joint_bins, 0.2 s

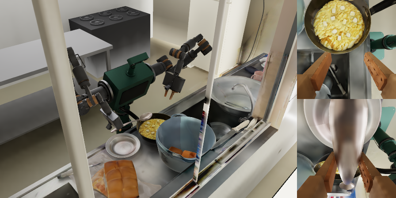R joints 99 79 78 109 14 59 71, 389 -313 166, 2 34 -94, -100 5 -1, 22. L joints -75 73 11 -100 -145 64 16, 414 84 229, 0 -42 -91, -100 1 -1, 40. Base. Head 0 50. Camera 1388 -976 1188, -61 55 -56, 67 74 0

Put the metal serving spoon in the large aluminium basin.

121 146 150 125 144 124 143 0 128 128 128 128 128 128 128 143 128 128 128 128 128
